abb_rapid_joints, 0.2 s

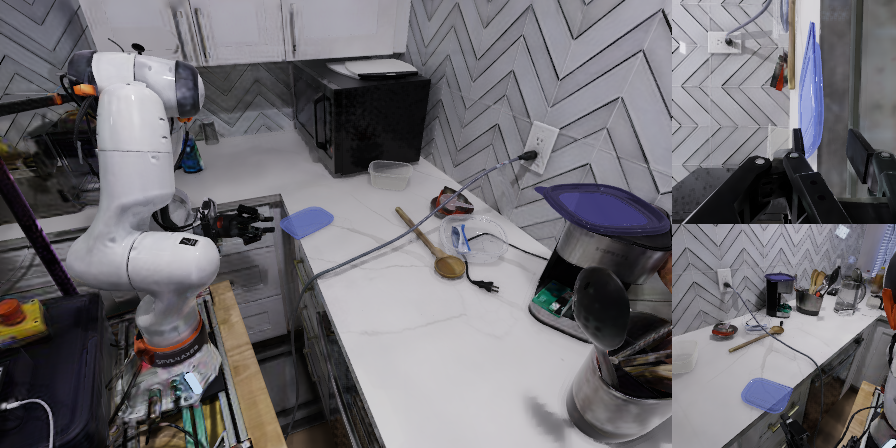R joints 62 24 21 -144 -78 78 79, 293 271 5, 92 -40 0, 0 -1 -100, 37. Camera 112 -558 582, 36 74 -57, 90 -44 -1
MoveAbsJ [61.7,23.5,21.3,-144.4,-78.2,77.7,78.9], vmax, fine, tool0;
g_MoveTo 37.1;

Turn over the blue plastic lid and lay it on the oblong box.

MoveAbsJ [61.0,22.7,20.7,-145.1,-79.1,78.7,78.8], vmax, fine, tool0;
g_MoveTo 36.9;
